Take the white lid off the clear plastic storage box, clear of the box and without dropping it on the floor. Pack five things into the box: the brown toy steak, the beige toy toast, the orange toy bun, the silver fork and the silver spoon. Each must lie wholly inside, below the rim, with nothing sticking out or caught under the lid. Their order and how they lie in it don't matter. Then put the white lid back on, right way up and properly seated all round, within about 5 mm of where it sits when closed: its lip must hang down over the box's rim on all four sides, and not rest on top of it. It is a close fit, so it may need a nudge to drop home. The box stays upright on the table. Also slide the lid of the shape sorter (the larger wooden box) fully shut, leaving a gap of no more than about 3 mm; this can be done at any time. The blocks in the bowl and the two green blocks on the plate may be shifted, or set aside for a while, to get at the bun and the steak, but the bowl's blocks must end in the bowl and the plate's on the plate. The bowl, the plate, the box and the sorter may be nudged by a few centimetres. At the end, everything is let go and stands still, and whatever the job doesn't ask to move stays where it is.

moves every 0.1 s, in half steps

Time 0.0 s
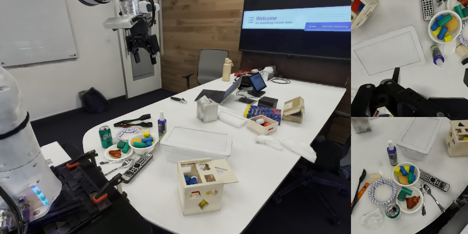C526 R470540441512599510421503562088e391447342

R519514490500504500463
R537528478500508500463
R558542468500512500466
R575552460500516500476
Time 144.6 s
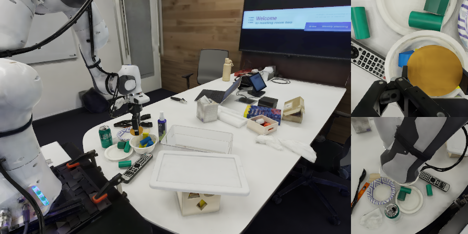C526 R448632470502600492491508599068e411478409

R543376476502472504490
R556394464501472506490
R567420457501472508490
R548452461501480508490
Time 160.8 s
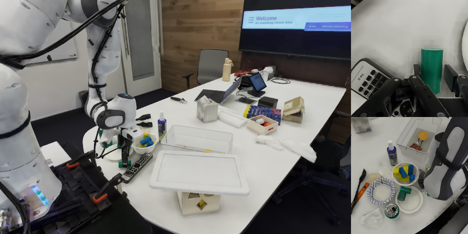C526 R436656433486599498484499599035e433487407

R502510502502500500461
R500504500500500500471
R500504500500498500471
R500504500500498500471
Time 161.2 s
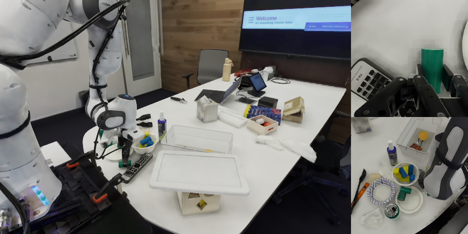C526 R436657433486599499484499599030e434487406

R500504500
R500504500
R500504500
R500504500
R500486500
R500466500
R500434500
R498402500
R495388493
R489384487
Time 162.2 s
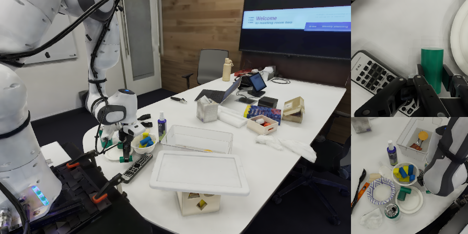C526 R438649436487599501483497598030e432482403

R488410481
R486436476494502501490
R484458476494502501490
R486470476494502501490
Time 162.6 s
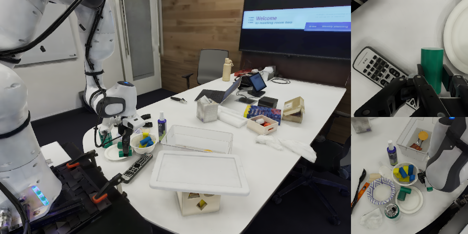C526 R438643436487599501482497598030e429475399

R486476478494504501490
R488476483494504501490
R489476487
R493478493
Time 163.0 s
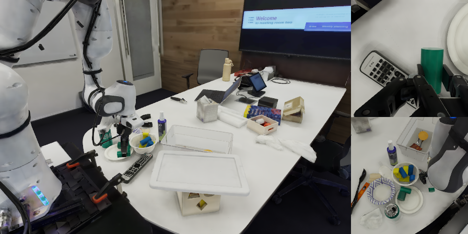C526 R436641434486599499483499599030e427474399

R496486498
R500494498
hold
R502506500
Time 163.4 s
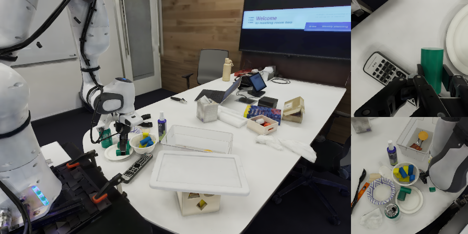C526 R436639433486599499484499599030e425471397

R502506500
R500506502
R500506502
R500506502
R500506502
R500506502
R502506502
R502506504
R502504504
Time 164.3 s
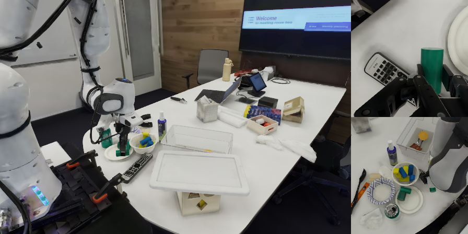C526 R436639433486599498484500599030e426472398

R503502506
R504502504
R502502504
hold
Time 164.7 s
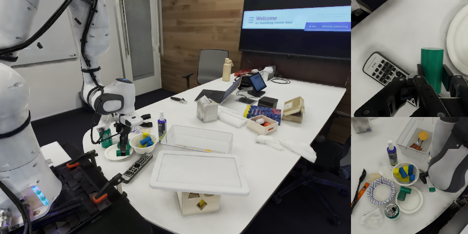C526 R436640433486599498484499599030e426472398

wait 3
R503478506
R505458511
R516456538
R526458559
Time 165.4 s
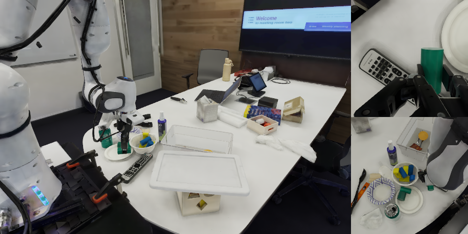C526 R438638437486599499484498599030e425471397

R529466567
R530476576
R532486578496502500490
R532494578
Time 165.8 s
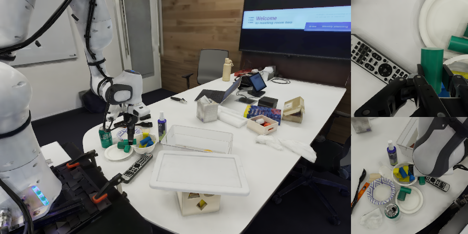C526 R442634447486599501484497599030e424471398

R536508580
R534518578
R531522572
R523520551
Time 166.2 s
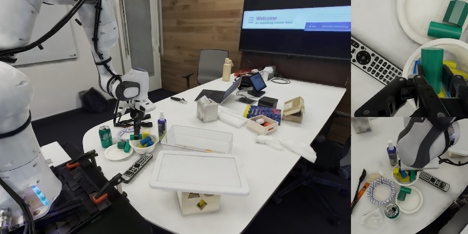C526 R447634460485599501485497599030e424476402

R513530530
R507536513
R502538504
R502534502
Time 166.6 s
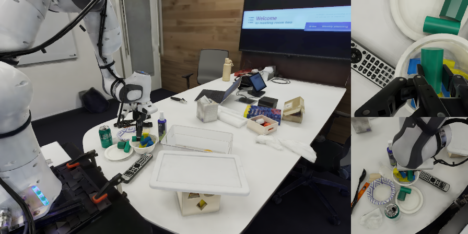C526 R448638462485599500485497599030e426480405

R504526504
R503520506
R503518506
R503518506
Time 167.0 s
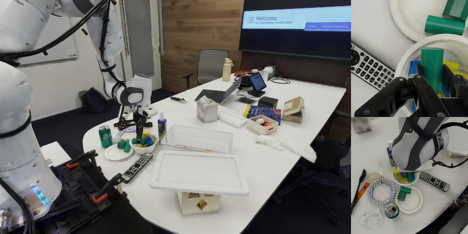C526 R448642462484599499485499599030e427483407

R503520506
R503518506
R503512506
R503506506
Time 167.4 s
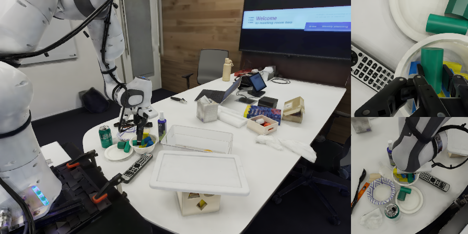C526 R449645462484599499485499599030e427484408

R501502506500502496514
R501500506500502496509
R502500504500500496509
hold
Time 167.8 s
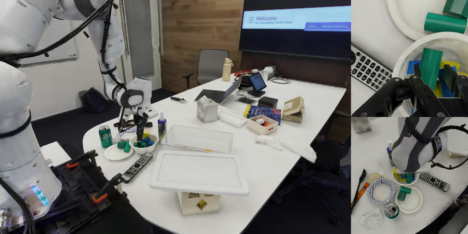C526 R449645463485599499485499599038e427485408

hold
hold
R502502496
R502502496
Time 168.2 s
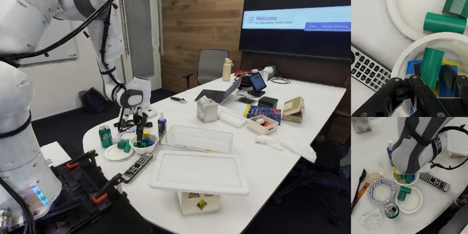C526 R449645463486599499485499599038e426485409

hold
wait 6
R500476500
R500452500
R499420512500502498540
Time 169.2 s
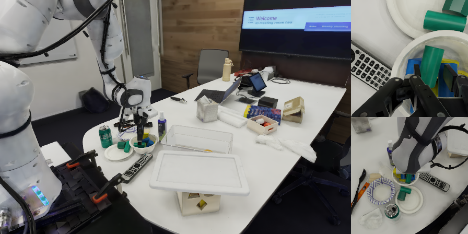C526 R450644463487599500485498599040e426484408

R496390522500504496540
R489404543498504496540
R486430561496504496532
R485460571496504498523
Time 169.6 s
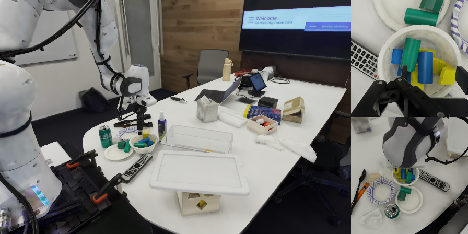C526 R450632472491600501487497599073e420479407

R490484579496504498514
R497498586
R503506589496504498500
R506510595496504498500
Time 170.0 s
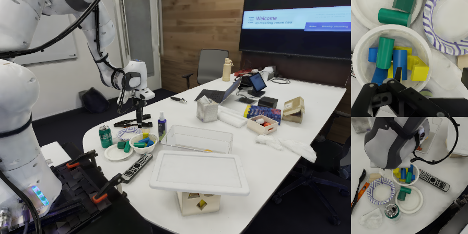C526 R448630485494600502488497599083e417481410

R506510597496504496500
R504510599494502495500
R504516599494502495500
R504522601496504496500
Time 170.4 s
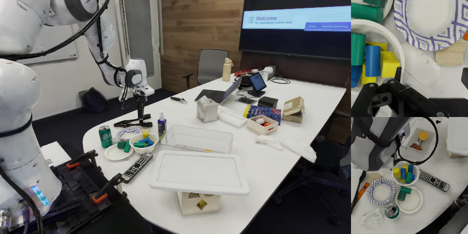C526 R448630499498600502489497599083e414489416

R506528597496504496500
R506548579
R508560561
R507564545
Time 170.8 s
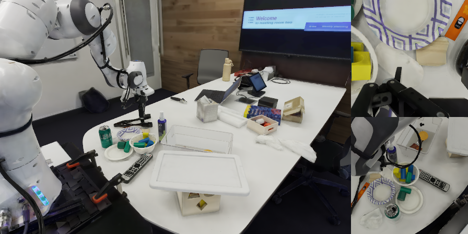C526 R448636509500600503491497600083e413499421

R508558535
R507544527
R506534519
R505526513
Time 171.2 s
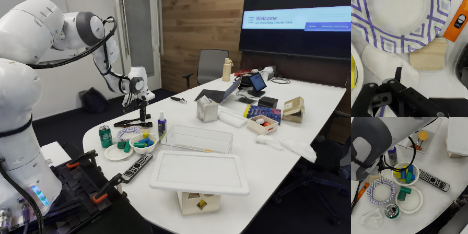C526 R449643513501600502490498600083e414507423

R503522508
R504520504
R504518504
R504518502
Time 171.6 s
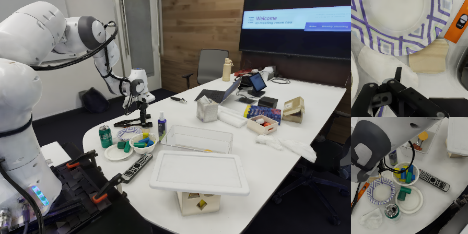C526 R449646513501600502490498600083e414510424

R504518502
R504512502
R504508504
R504502504
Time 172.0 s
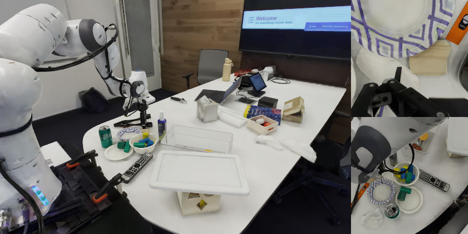C526 R448648513501600502490498600083e414512425

R504500504
R504498502
hold
hold
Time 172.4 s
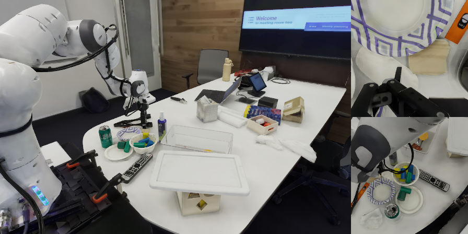C526 R449648513501600501491499600083e414512425

hold
hold
R494502501
R494502501
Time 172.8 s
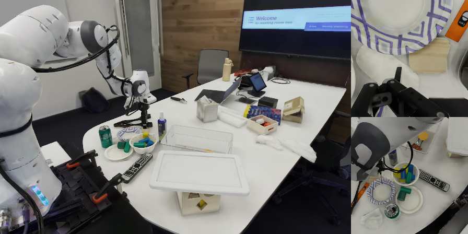C526 R449648513500600501491499600083e415513425

R494500501
R498500500
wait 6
R500520498
R502542496
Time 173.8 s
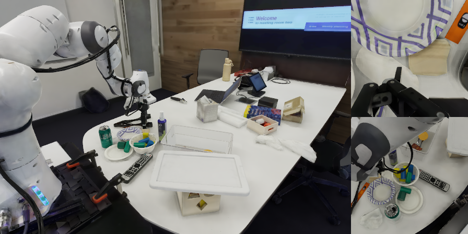C526 R449649513499600500491500600083e415514425

R504562498
R506574503502498498500
R505570509
R507560513504498496500
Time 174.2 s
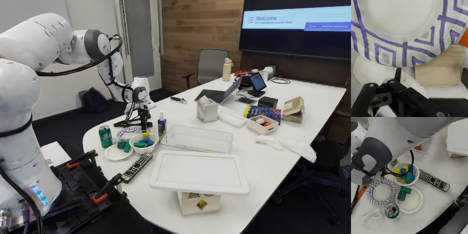C526 R449658511499600498491501600083e416520425

R506538517506498497500
R506520517506498497500
R505516511
R505516509
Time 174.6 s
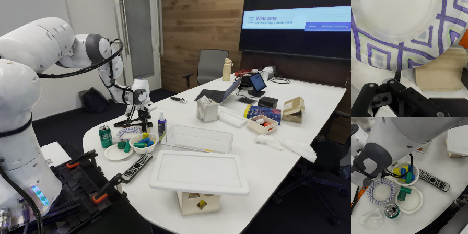C526 R449660512499600499491501600083e416523426

R505516507
R503516506
R504516504502498498460
R504514502502498498460
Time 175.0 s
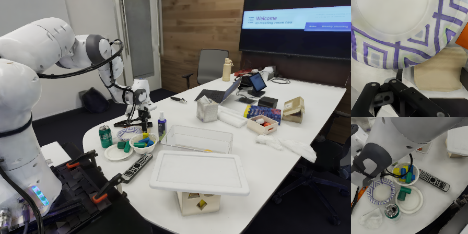C526 R449660514499600501491499600075e416523426

R502516498502500498460
R503522488498500500460
R502526482498500500460
R498530480496500500460
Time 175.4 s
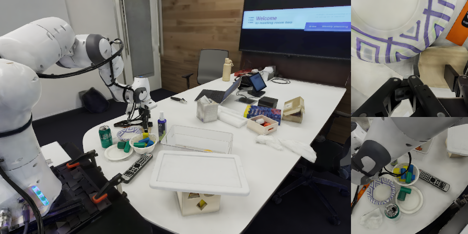C526 R450658516500600503491497600036e416523426

R500500500500500500500
R500500500500500500510
R498502498500500500520
R498502498500500500525
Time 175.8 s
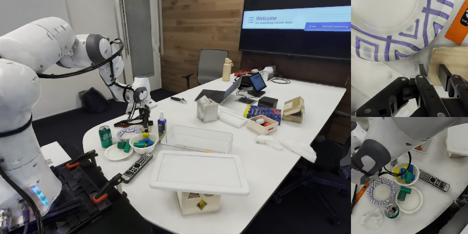C526 R450658516500600503491497600030e417523426

R498502498500500500515
R498500500500500500506
hold
hold
hold
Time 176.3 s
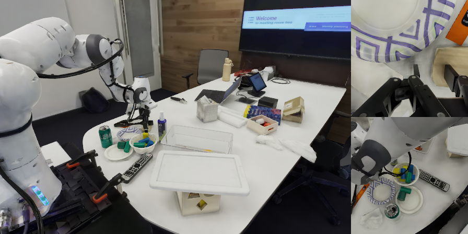C526 R450658516500600503491497600041e417523426

R497490510500502500476
R496482518498504500476
R493484529496508500480
R492488537494510499490
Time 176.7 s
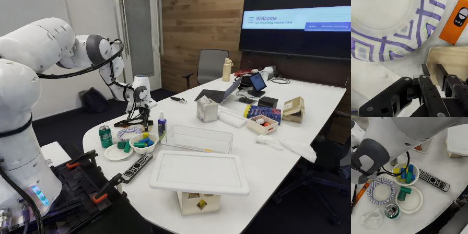C526 R450656519499600503492497600017e417524426

R492498537494508499500
R492506533496508498500
R498512522496506498500
R499514512496504498500
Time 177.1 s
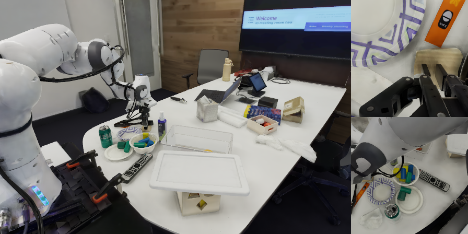C526 R448657523498600503495497600016e416529426

R501512506496504498500
R502510504496502496500
R502510500496502496500
R502510496494502497500
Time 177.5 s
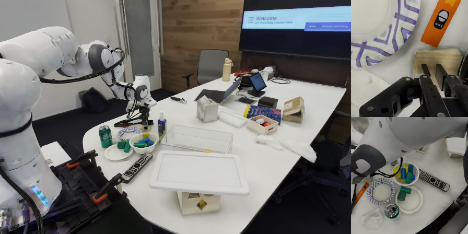C526 R448657524498600503495497600017e416531426

R503510494494502497500
R503510494494502497500
R509510493
R515510490496500496500
